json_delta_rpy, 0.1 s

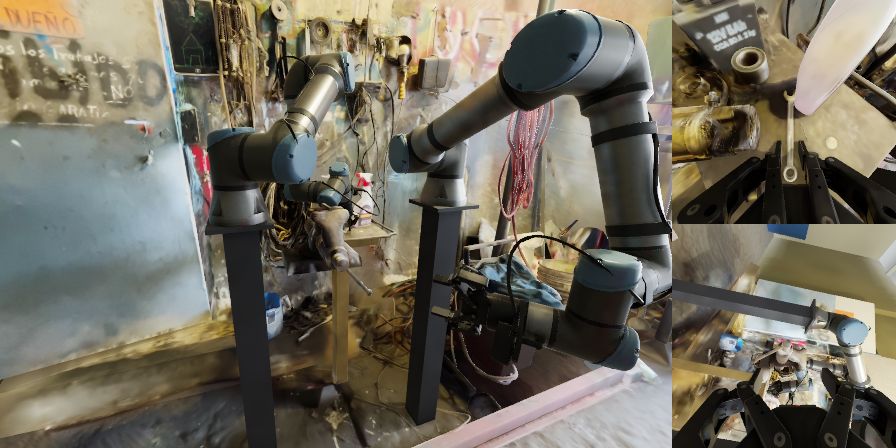R -312 -68 59, 79 61 0, -12 16 98, 88. L 353 -117 17, 40 -28 -87, -62 -79 -3, 28. Camera -775 323 394, 91 -31 -29, -33 -95 0

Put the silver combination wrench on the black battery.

{"left": {"position": {"x": -0.1, "y": 0.1, "z": -0.7}}}
